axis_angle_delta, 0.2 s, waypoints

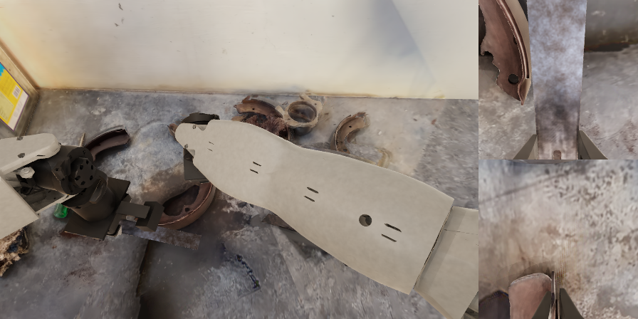R 629 -87 41, 29 3 -96, 11 -99 1, 6. L 489 79 83, 1 1 -100, -98 19 -1, 27. Camera 305 -156 594, 55 2 -84, 2 -100 -1

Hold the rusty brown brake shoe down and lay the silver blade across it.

right position: -0.2 -0.6 0.2; rotation: 0.05 -0.09 -0.99 5.4; gripper: 0.0
left position: 0.6 0.2 -0.4; rotation: -0.09 0.15 0.98 3.1; gripper: 0.0
